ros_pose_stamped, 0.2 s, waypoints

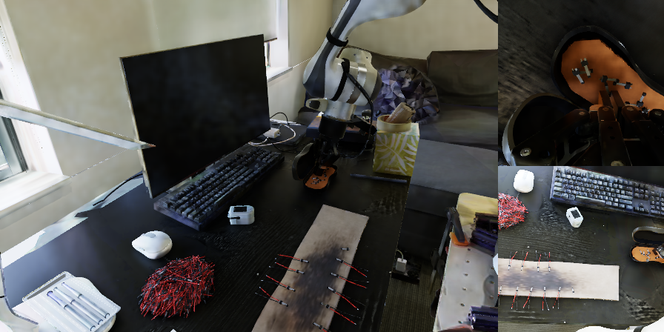R 492 -255 28, 17 21 -96, -71 70 2, 6. Camera 158 611 497, 50 -75 -44, -84 -54 -5
pose: {position: {x: 0.4920, y: -0.2550, z: 0.0284}, orientation: {x: -0.382, y: 0.914, z: 0.064, w: 0.123}}
gripper: {position: 0.0058}

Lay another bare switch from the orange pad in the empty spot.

pose: {position: {x: 0.4905, y: -0.2533, z: 0.0477}, orientation: {x: -0.381, y: 0.915, z: 0.065, w: 0.121}}
gripper: {position: 0.0003}
